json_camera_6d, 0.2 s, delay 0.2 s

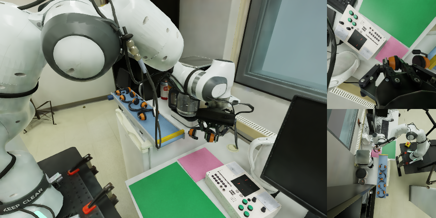R 216 131 721, 2 88 48, -90 -19 39, 35. Camera 697, -1 -87 -50
{"arm": {"position": [0.216, 0.131, 0.721], "rotation": [-0.429, 0.443, -0.787, -0.903, -0.188, 0.386], "gripper": 0.035}}

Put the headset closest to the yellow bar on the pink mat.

{"arm": {"position": [0.230, 0.148, 0.740], "rotation": [-0.395, 0.459, -0.796, -0.919, -0.190, 0.346], "gripper": 0.000}}
